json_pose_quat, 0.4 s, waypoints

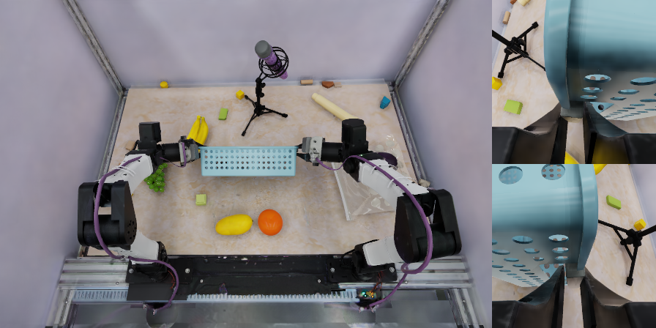R 334 -116 158, 26 92 -28, 86 -9 50, 14. L 350 165 139, 25 -93 -27, -88 -10 -46, 15. Camera -159 13 964, 48 3 -87, 0 -100 -3
{"right": {"position": [0.334, -0.116, 0.158], "rotation": [0.218, -0.486, -0.637, -0.558], "gripper": 0.014}, "left": {"position": [0.350, 0.165, 0.139], "rotation": [0.238, 0.492, -0.627, 0.555], "gripper": 0.015}}

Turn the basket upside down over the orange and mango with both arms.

{"right": {"position": [0.311, -0.118, 0.178], "rotation": [0.301, -0.593, -0.553, -0.502], "gripper": 0.008}, "left": {"position": [0.327, 0.167, 0.165], "rotation": [0.314, 0.595, -0.540, 0.506], "gripper": 0.007}}
